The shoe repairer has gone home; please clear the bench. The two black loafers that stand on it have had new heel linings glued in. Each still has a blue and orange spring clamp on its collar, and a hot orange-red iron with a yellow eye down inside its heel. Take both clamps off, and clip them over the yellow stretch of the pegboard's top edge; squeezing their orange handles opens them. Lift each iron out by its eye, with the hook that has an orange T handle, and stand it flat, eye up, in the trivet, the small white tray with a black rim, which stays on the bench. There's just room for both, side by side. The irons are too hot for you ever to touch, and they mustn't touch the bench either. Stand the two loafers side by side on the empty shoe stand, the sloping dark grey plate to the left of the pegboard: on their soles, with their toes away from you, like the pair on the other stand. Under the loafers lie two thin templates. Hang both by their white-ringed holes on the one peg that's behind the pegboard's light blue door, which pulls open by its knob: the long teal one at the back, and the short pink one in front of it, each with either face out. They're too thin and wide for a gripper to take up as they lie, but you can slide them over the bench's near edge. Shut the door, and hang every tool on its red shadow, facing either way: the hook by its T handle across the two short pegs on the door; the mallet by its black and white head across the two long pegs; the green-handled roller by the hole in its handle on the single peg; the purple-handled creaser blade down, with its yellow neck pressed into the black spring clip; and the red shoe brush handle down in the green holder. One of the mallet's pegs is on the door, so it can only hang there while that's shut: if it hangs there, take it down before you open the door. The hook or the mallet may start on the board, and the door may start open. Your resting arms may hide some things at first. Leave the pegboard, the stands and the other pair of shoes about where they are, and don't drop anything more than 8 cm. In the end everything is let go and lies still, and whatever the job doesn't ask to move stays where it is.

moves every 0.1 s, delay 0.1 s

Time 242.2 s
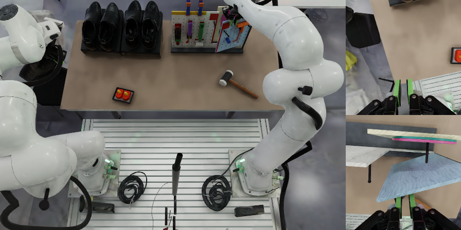C568 R568728464500600500600500506010e592663346 L373732413503598519598501482010e401665285

R493501515500505499500
R496499511500503500500
R498497509
R498499509500502501500
R498500508
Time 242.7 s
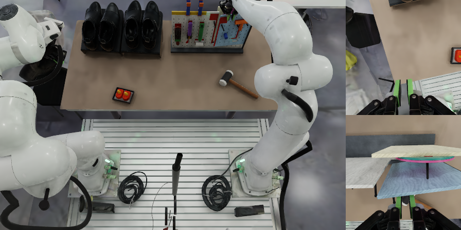C568 R566729470501600500600499500010e589666352 L373732413503598519598501482010e401665285

R499500508
R499499507
R499500508
R499500506
R499500503
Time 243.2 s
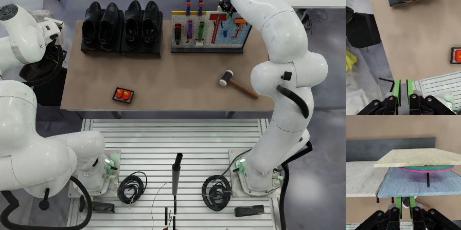C568 R566729474501600500600499499010e587668355 L373732413503598519598501482010e401665285

hold
hold
hold
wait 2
R499494487500500500534
R500490472500499500534
